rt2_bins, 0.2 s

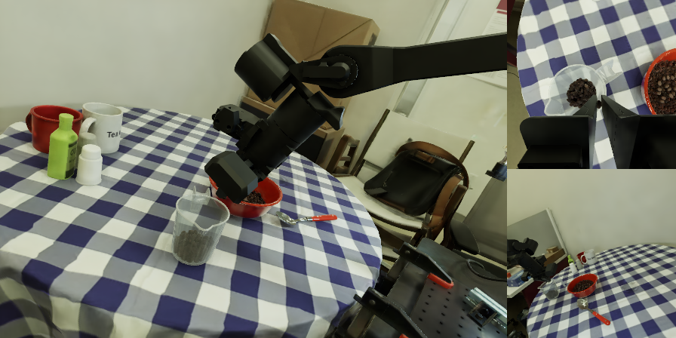R 539 50 113, 43 3 -90, 9 -100 1, 5. Camera 364 431 338, 32 -87 -38, -85 -44 29

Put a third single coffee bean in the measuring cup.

0 126 143 130 128 129 136 250
